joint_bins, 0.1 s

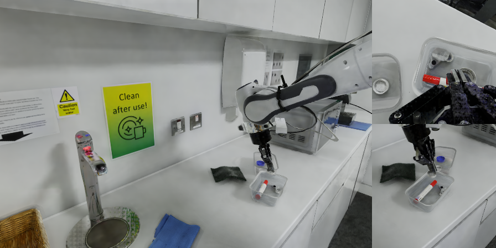R joints -19 12 19 -106 -14 98 -28, 518 -64 110, -32 -20 -93, -53 85 0, 4. Camera 143 647 523, 76 -58 -30, -61 -79 -1

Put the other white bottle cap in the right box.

125 129 127 128 123 137 106 0
